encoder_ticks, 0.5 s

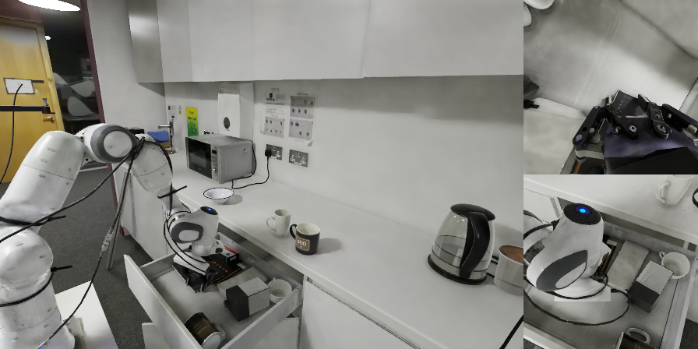R joints 15 34 -11 -128 24 149 -45, 472 31 -183, -20 8 -98, -47 87 17, 60. Camera 83 -775 578, 65 70 -30, 74 -67 2
2221,2436,1926,590,2320,3740,1537,60

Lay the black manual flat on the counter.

2226,2404,1917,614,2302,3638,1544,60
